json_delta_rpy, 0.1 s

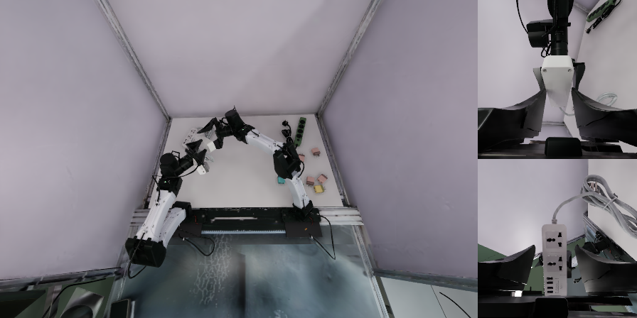R 334 192 272, -1 97 -25, -33 -24 -91, 83. L 272 188 297, 65 -76 -2, -29 -22 -93, 49. Camera -190 -9 958, 50 3 -86, 0 -100 -4

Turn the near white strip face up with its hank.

{"left": {"grip": 0.36}}
